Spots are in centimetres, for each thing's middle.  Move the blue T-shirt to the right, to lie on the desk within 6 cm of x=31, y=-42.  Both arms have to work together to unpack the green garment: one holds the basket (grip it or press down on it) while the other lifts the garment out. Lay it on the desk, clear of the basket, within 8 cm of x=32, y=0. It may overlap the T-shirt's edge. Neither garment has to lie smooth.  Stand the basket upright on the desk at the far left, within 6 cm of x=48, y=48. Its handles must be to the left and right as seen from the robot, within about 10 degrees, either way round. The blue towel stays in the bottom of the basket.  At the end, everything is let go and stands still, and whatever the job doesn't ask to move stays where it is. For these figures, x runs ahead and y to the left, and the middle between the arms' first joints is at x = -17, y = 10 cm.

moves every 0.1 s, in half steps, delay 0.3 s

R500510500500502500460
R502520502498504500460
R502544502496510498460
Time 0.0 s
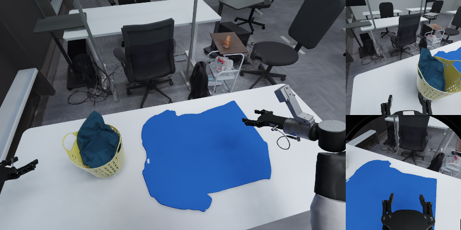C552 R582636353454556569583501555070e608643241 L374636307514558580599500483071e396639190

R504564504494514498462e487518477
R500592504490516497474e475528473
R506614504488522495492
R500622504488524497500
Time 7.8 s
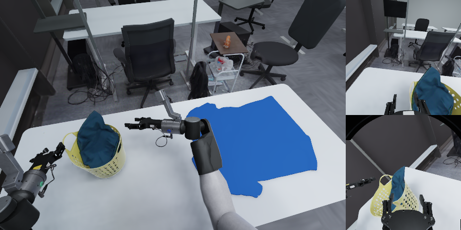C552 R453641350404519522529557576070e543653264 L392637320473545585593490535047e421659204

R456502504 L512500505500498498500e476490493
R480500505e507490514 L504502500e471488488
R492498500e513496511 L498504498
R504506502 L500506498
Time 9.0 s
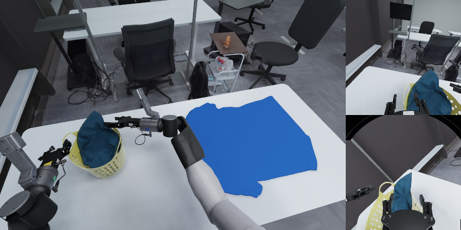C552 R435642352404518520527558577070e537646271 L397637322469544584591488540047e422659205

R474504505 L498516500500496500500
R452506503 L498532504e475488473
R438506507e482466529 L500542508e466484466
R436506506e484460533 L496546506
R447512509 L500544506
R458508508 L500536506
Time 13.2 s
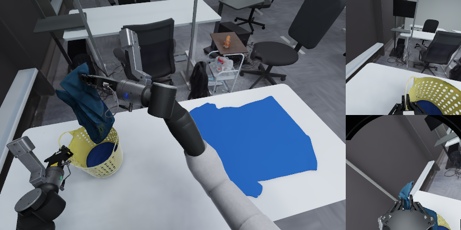C552 R439576345411510544538568563014e538631284 L392647325465544582589488544003e416656201

R635506523502512502490 L422486530502486502498
R613524516500510504490 L422488532502486500498
R597538513500508506490 L424490532502486500498
R574564506494504506490 L428490532504486500498
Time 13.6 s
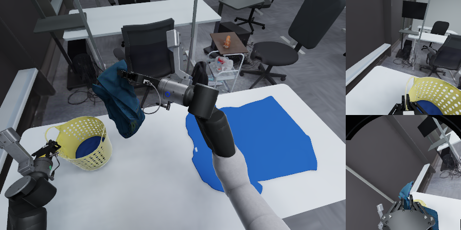C552 R466577350413508549540570559014e554637283 L377646330457545578584488553003e412654209

R558578503492502506490e563540447 L430492530502484500498
R532600498490502505490e556544437 L445498525502488500498
R520618497490502503490 L457500522502492500498
R505630490488498505490 L473508515
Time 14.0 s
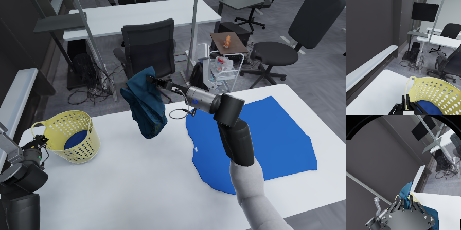C552 R484587353415506553540573555014e566645275 L361646336448545573578488562003e410650216

R502632492488500507490 L483508509
R502636494488500505490 L492510506
R501636490488500505490 L494510504502498502498
R508622494488500505490 L498504502
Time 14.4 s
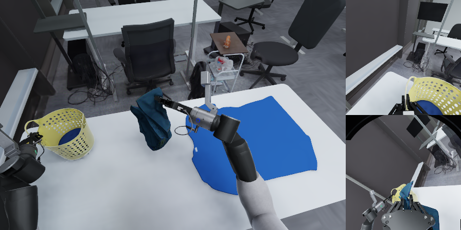C552 R487611353416507554538578550013e574654262 L353648339445545570574488566003e408648221

R514612495488498505490
R534586502494500504490
R546568507e521500475
R558554509e523496483
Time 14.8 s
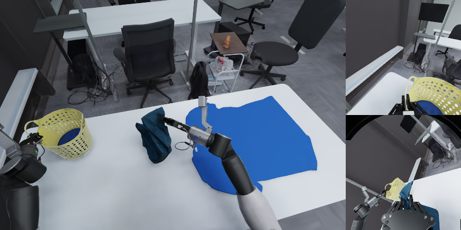C552 R488638353416509553536583543013e578659250 L352650340444544570574489567003e408648221

R563544512
R563530514
R559528513
R553524511
